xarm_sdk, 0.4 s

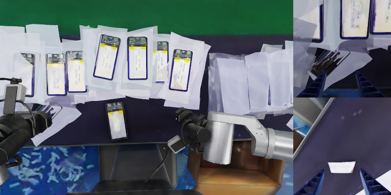R 127 -185 22, -12 15 -98, 78 62 0, 60. L 190 280 136, 18 0 -98, 0 -100 0, 51. Camera 290 -15 839, -8 -5 -100, -2 -100 5
right.set_servo_cartesian([127.3, -184.8, 21.5, -180.0, -11.4, 128.5])
right.set_gripper_position(493)
left.set_servo_cartesian([190.2, 279.6, 135.8, -179.9, -10.1, -0.3])
left.set_gripper_position(422)

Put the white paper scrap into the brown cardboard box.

right.set_servo_cartesian([125.9, -184.5, 14.1, -179.9, -11.4, 128.5])
left.set_servo_cartesian([190.3, 279.5, 135.8, -179.9, -10.1, -0.3])
left.set_gripper_position(424)
